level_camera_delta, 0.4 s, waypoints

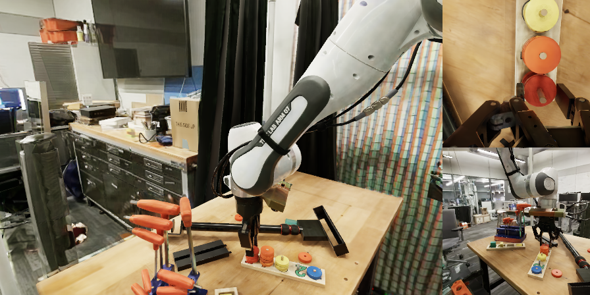R 82 449 590, 9 99 -4, -35 0 -94, 36. Camera 497, 0 26 96, 100 1 0

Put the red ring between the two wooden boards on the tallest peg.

R497509502500501501470
